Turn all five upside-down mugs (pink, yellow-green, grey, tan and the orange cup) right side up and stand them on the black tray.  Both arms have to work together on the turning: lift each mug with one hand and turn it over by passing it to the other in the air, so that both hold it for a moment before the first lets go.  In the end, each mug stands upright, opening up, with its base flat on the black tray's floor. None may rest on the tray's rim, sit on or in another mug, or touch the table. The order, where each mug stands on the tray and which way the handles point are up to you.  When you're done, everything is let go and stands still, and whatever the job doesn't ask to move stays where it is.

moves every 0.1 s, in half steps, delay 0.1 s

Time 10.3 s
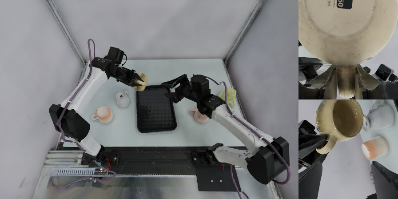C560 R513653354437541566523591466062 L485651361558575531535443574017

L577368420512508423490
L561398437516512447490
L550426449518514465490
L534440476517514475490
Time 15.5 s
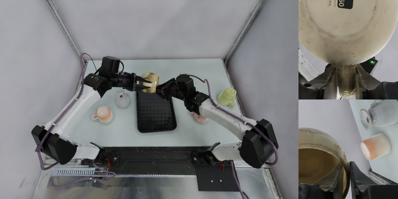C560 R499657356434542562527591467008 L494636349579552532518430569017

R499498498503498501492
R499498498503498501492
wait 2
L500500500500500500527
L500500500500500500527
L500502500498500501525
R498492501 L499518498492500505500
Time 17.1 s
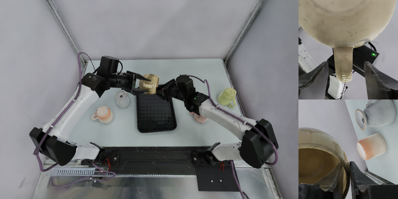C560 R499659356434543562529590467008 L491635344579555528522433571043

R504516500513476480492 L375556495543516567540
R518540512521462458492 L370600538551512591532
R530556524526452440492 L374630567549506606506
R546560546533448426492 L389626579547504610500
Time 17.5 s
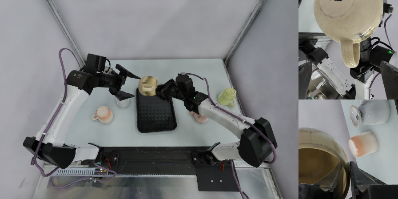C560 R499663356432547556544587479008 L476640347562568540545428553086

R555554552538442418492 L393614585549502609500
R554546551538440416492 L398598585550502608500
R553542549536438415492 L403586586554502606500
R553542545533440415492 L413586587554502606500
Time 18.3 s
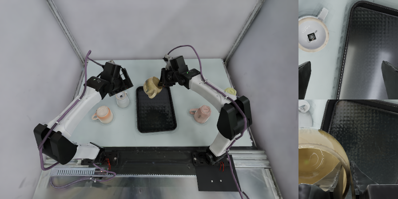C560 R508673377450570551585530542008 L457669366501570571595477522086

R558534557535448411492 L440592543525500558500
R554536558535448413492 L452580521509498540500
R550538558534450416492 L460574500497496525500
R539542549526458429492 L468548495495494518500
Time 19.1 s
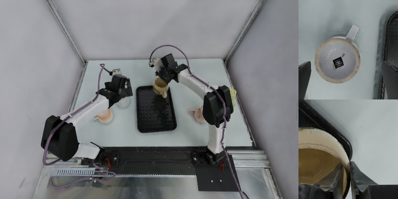C560 R516686394472577558564470571008 L452683369490565575598496517086

R512508492495498492492 L476524492498494511500
R512508490493498493492 L478522492498494511500
R513512487492498491492 L483514496498496508500
R515512486492500491492 L491504501
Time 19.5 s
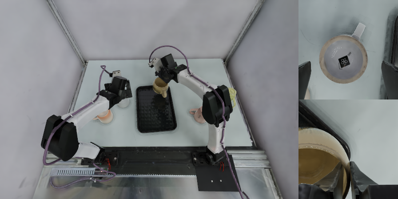C560 R515686394471576559564469571008 L449686368485566574598500519086

R516512487492500491492 L497500502
R513512487492500491492
R513512487492500491492
R511510488493500493492
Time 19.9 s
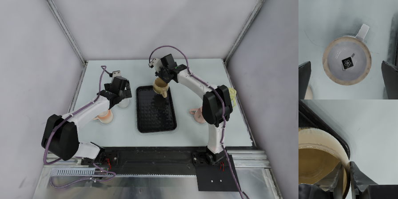C560 R516686394472577558563469571008 L449686368484565574598501520086

R507504493495500496492
R503498498
R501494502
R499494503
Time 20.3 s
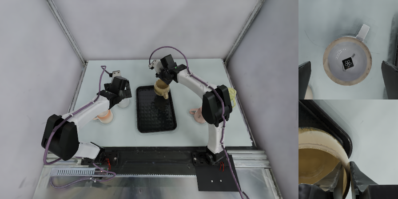C560 R517687392474579555562470572008 L449686368484565574598501520086

R499496503
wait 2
R497500507505504504492 L505502508505502497500
R496504512507508507492 L509504518511504495500
R497520509507514507492 L510522520511504495500
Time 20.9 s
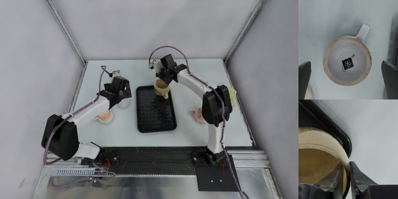C560 R517687393474579556562469572008 L449686369484564575598501520086

R500538504507518507492 L509536518509504496500
R505558492500518504492 L508544512503502498500
R504566483497514502492 L505544504
R499550484497508502492 L506532501499502498500
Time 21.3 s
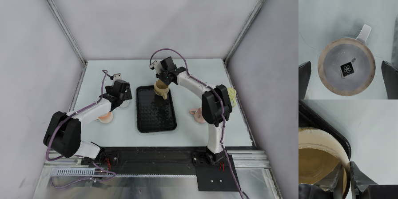C560 R518692393477578558567469568008 L449694369484564575598501519086

R496540486498504501492 L504522500
R497532488 L506512501499502498500
R500530488 L504508500
R500528488 L504504500
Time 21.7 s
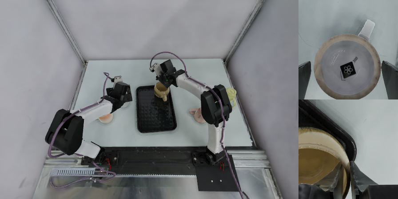C560 R518695392477578558567469567008 L448697369484565575598502519086

R498524489 L504502500
R499520491 L504502500
R499520491 L504502500
R498520489 L504500500
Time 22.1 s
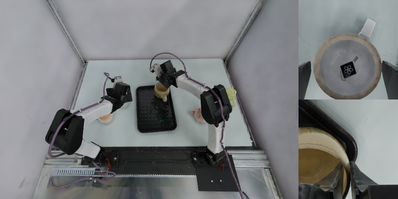C560 R518695392477578559567469567008 L448697368484565575598502519086

R498520489 L504500502
R500518488 L504498502
R498510494
R500506496
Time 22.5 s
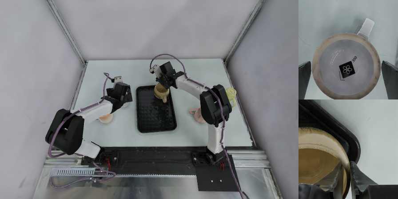C560 R518697392478578559568469567008 L449698368485565575598501519086

R501508494
R501508494
R501506494
R501506494
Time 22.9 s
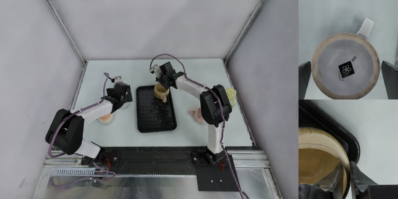C560 R518697392478577559568469566008 L449698368485565575598501519086

R501506494
R501506494
R501506494
R502506496
R502506496
R501500497497500499515 L500500500500500500490
R500494500500500500515 L500500500500500500490
R500494500500500500514 L500500500500500500460
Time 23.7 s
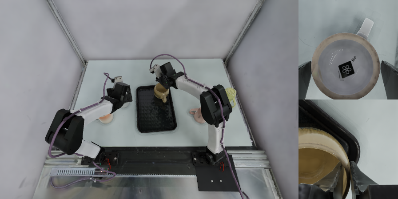C560 R517697392478577560569469566021 L449698368485565575598501519077

R503494501 L500500500500500500460
R503494501 L500498500500500500460
R501492502 L500500500500500500460
R501492502 L500500500500500500460
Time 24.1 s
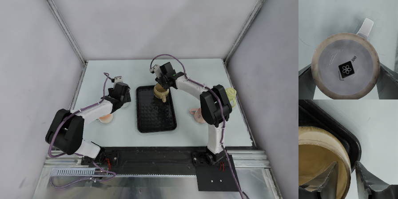C560 R517697392478577559569470565022 L449698368485565575598501519067

R501492502 L500500500500500500460
R502492496500498496500
R505490492497498495500
R508484483494500494500 L498500497497500502490
R510476475490500492500 L496500491495500503490
R493444464488502500500 L497492485491500501490
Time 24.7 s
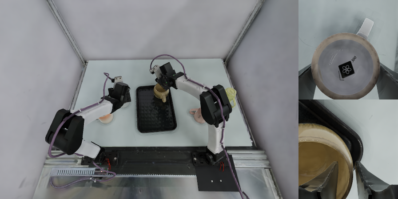C560 R518698390479579557569470566022 L449698368485565575598501519067

R476410456487506509500 L500486478487500499490
R454362447481518548539 L526460474487504480490
R437326439475528583539 L551432472490506459490
R445316440473534606529 L585388476501508423490
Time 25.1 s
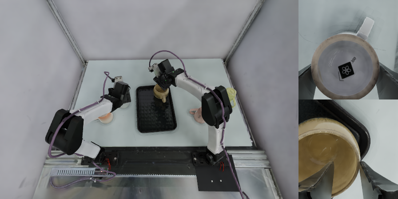C560 R513687384472580552575485564059 L450697365489571570599499517066

R458318453472538616500 L612346485513508394490
R479340464469540615500 L615316497524506378490
R495364470467542614500 L611306502530506373490
R501384468463538612500 L599312503531508375490
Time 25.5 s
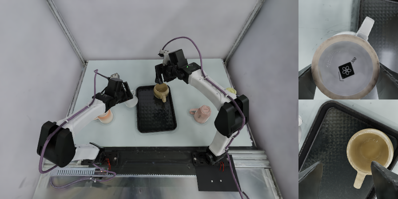C560 R509662378443562554582534546061 L462680362521567572588455516066

R499380469464538614500 L595314503533508374490
R503372472468538613500 L585320495534508376490
R509364473471540614500 L578322488534508376490
R514368467473540610500 L574322481535508380490
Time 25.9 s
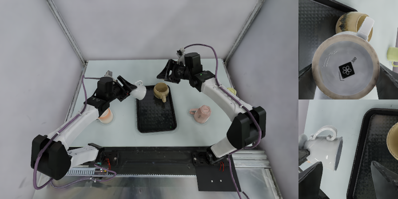C560 R510653372431544557565573522061 L471666362545546577558420513066

R522376464473540606500 L570318476536508382490
R523396462476534589500 L571336473533508400490
R524412463481530570500 L574358467530510417490
R517436470492520543500 L564392466525510446490
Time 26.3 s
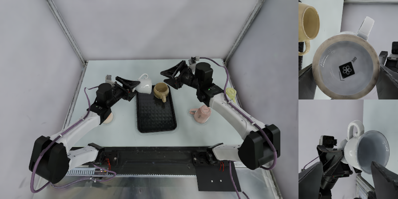C560 R513639363428519566524597498061 L481654360559516579515402509065

R513460475500512522500 L549426473517510468490
R504480488503506508500 L525446487514504481490
R503494498 L510452493514500484490
R504498507 L503452498515498486490
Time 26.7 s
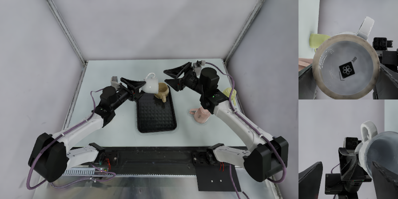C560 R514634359428513569515599497061 L487651357563511577507401508065

R504500507 L502450496515500486490
R504500507 L504450495515500486490
R504500507 L504448495515502486490
R503500505 L504452495516502487490
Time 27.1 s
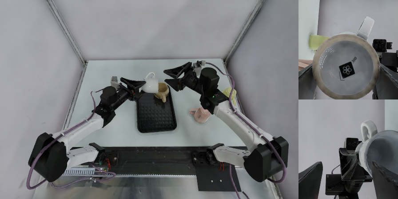C560 R514634360429513569515599496061 L487650357563509577506400507065

R502500503 L502456496514502489490
L502464496512500492490
L500474496508500495490
L500484496
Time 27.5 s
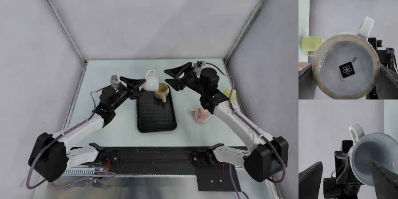C560 R514634360430513570515599496061 L487646357564503577502400502065

L497490499
L497494499
hold
hold
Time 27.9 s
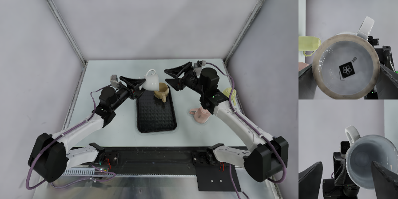C560 R514634360430513570515599497061 L487645356564501577501400501065

hold
hold
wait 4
R489498502501496502500
R480496506
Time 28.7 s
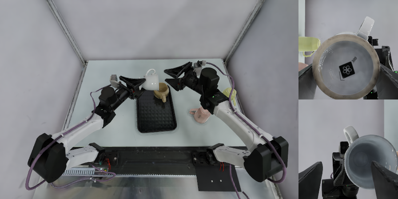C560 R514634360430513570515599497061 L487645356563501577501400501065

R463498512500492500500
R448502519500490500500
R443502522499494498500
R444490520
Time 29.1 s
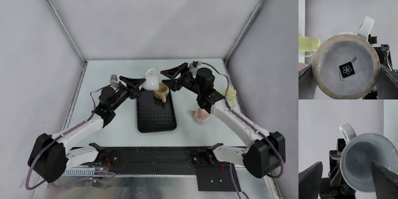C560 R508638361426515566516599495061 L487645356563501577501400501065

R455478512
R467474507507502503500
R480478510505502504469
R487480513502502503469
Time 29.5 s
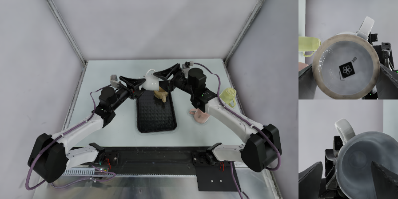C560 R502638359425515565517598496054 L487645356563501577501400501065

R491480515502502503476
R493480514
R494478513
R494478513
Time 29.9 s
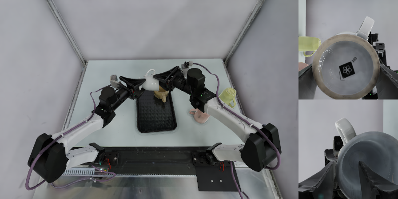C560 R501638360425515565517598496030 L487645356563502577501400501065

R494478513
R495482510
R497490507
hold
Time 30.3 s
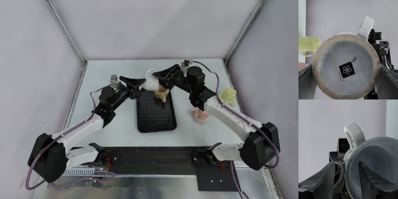C560 R501636361426513565516599498030 L487645356563502577501400501065

hold
hold
hold
hold
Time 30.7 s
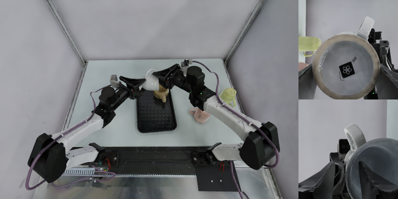C560 R500636361426514566516599497030 L487645356563502577501400501065

R500500500500500500470
R502500499500500500470
R502500499500500500480
R501496497503498501492
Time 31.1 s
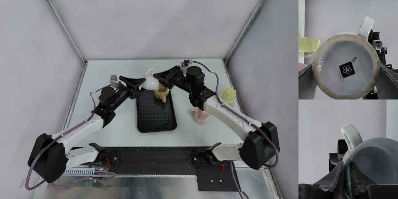C560 R500636362426514566516599497008 L487645356563501578500400501065

R501498497503498501492
R501498497503498501492
R502498499
R502498499
L500504500498502501523
L500502500498500501523
L500502500498500501522
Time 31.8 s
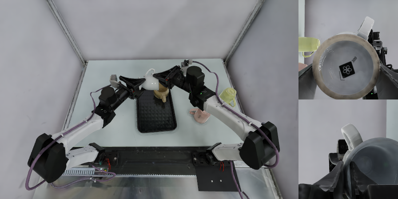C560 R500636362426514566516599497008 L487644356563500578500400500084

L503506498
L500508500
R499496498 L500510500
L500510500
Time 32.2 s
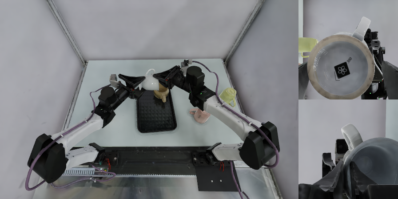C560 R500636361425514565516599497008 L487643356563500578500400500086

L493524490492504505500
L486536478488508508500
L456560464478504517500
L429586456470498524500
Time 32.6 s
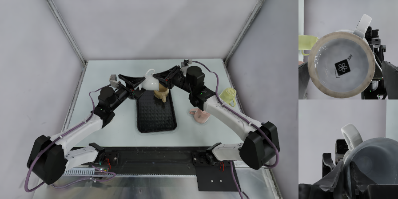C560 R500636361425514565516599498008 L486643354565501576501400501086

R498518494506496487492 L401622457455484541500
R499538487510490472492 L393650460445472555500
R499566477520482449492 L391658463437464564500
R503590472524474430492 L387656466433458569500
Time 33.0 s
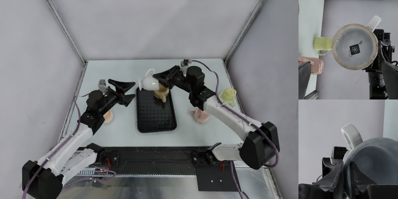C560 R500638361425515564523597504008 L471651348554521581516402515086

R505600468530468414492 L377632468433450574500
R509596466535462403492 L368610466437444579500
R508574469541458402492 L366594462438440581500
R509556470544456402492 L367590460437440583500
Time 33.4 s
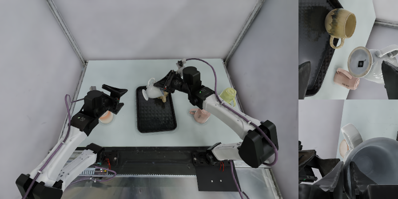C560 R501652357426537556557579523008 L456660346523552582536417543086

R515548479545458404492 L376586459436442582500
R518548484544462402492 L380586458435440580500
R520548487544464402492 L383580459437442579500
R523546488546466401492 L385570458441442578500
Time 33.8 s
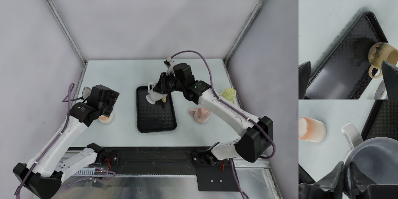C560 R499656355432552552573549548008 L445667344489572569546442567086

R518542488545466404492 L386566464444446576500
R515538490546468409492 L388564467448450574500
R508536490538472423492 L397568473454458565500
R501534490533476436492 L404568476459466558500
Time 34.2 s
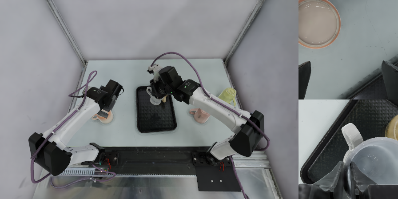C560 R496663351446566553572503569008 L434679343450577539540480589086

R501530487520484456492 L418554477468474542500
R503524486509492473492 L434542476475482531500
R510508493504498483492 L452524474481490522500
R515504497503500486492 L464516473484494520500
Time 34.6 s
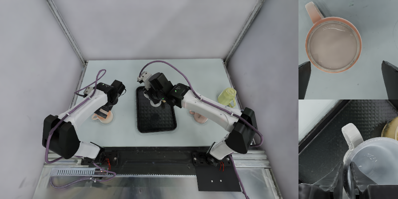C560 R493668349450569552566491575008 L427685344439575527533493594086

R518504498503502486492 L467514471486496519500
R518504498503502486492 L470514472486496519500
R516504499503502486492 L470514472486496519500
R516504499503500486492 L470514472486496519500
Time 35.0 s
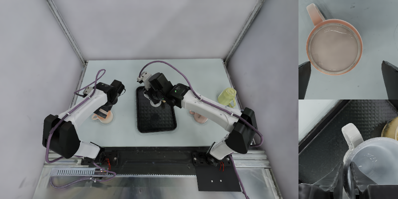C560 R493668349451569553566490574008 L427685344438574527532493594086

R515502497502500489492 L474514474486498516500
R512502497501500490492 L479510478489498512500
R509498499 L486504485493500507500
R502494499 L493500493
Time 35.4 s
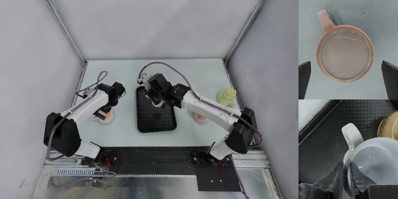C560 R495669349455572553565486574008 L423687341433571522532500595086

R498492501
R497494502
hold
hold
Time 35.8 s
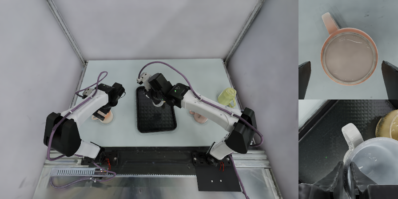C560 R495668349455571554565485574008 L423687341433571522532501595086

hold
R483500514505500508492 L503504508503498498500
R467500526511500517492 L501508513505496497500
R456530538515500519492 L501518516505496497500
R450562544516502521492 L500528519505496497500
R467606533509502513492 L503534515
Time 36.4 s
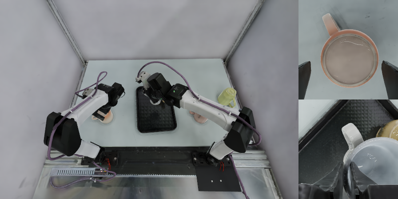C560 R492668352451567557566486574008 L422688341432571520530501595086

R481628522503502505492 L503534512503498498500
R497610509498502501492 L505524508
R504582502498502501492 L503520505502500499500
R506548501499502503492 L503512505
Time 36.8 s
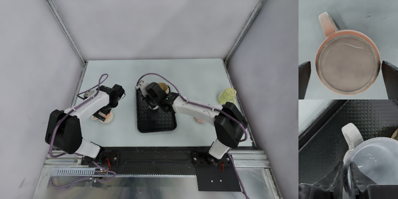C560 R490689353453569555566485574008 L422693341432571520529501596086

R507534500501502502492 L502508503
R507528500 L504506502
R511530498497502499492 L504506502
R512528497 L502504503
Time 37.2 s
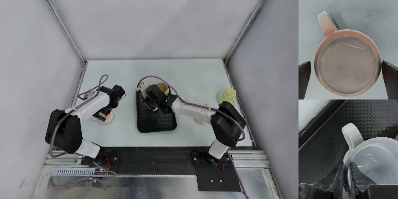C560 R490691353453568555566486574008 L422693341432571520529501596086

R512524497 L502504503
R512522497 L504504502
R509520496 L504502502
R509518496
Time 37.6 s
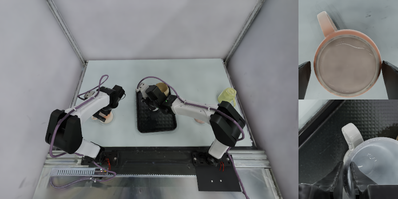C560 R491693353453569555566485574008 L422694341432571520529501596086

R504510500
R503504501
R503504498
R502504496
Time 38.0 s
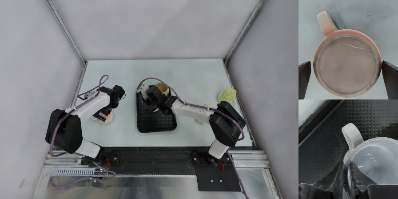C560 R491694353453569555566485574008 L422694341432571520529501596086

R502504496
R502504496
R502504496
R502504496
R502504496
R502504496
R502504496
R502504496499500498515 L501500502499500498460
R502504496499500498515 L501500502499500498460
R502504496499500498514 L500500500497500499460
